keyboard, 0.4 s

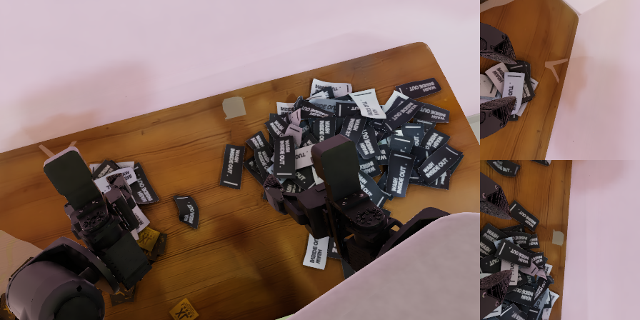R 87 759 261, -29 70 65, 91 1 41, 71. L -248 793 235, -37 74 56, 84 2 54, 46. Camera 890, 0 94 34, 100 0 0

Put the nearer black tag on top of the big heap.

R> a41 f17 s11 k1 e1 l1 x9 L> a44 r9 s10 i1 q7 x1
